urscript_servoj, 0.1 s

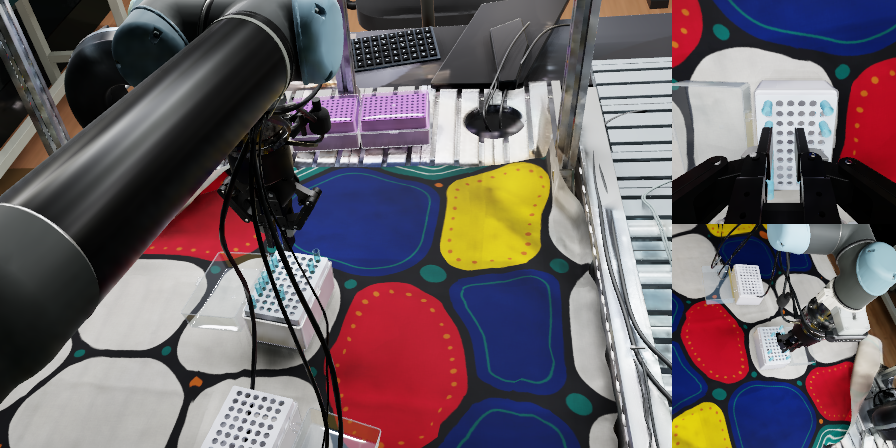R joints -9 -67 76 -98 -89 4, 652 7 112, 0 0 -100, -19 -98 0, 20. Camera -1 -248 738, 72 20 -66, 14 -98 -13
servoj([-0.1635, -1.1711, 1.3246, -1.7068, -1.5619, 0.0640])
rq_move(197)

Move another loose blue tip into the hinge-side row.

servoj([-0.2209, -1.1583, 1.2397, -1.6352, -1.5612, 0.0066])
